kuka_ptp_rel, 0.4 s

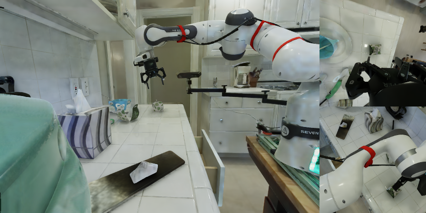R joints -74 60 77 -69 -63 79 -108, 556 -402 364, -22 -6 -97, -96 -16 23, 89. Camera 428 550 450, 11 -97 -21, -99 -11 -2

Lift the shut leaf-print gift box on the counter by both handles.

PTP_REL {A1 -0.71, A2 1.18, A3 2.32, A4 -0.40, A5 -2.01, A6 -0.81, A7 0.77}
